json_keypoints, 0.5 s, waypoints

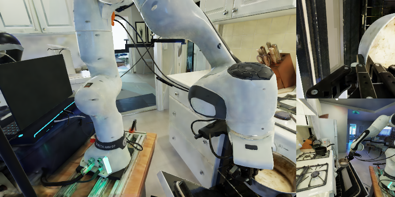R 482 -83 -42, 22 16 -96, 81 51 27, 4. Camera 294 -442 350, -25 89 -38, 97 25 -6
{"arm": {"points": [455.7, -101.9, 73.2, 472.6, -88.8, -45.5, 492.3, -76.5, -38.9]}}

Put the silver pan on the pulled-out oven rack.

{"arm": {"points": [465.7, -111.5, 3.3, 486.7, -99.1, -114.6, 503.0, -88.9, -108.9]}}
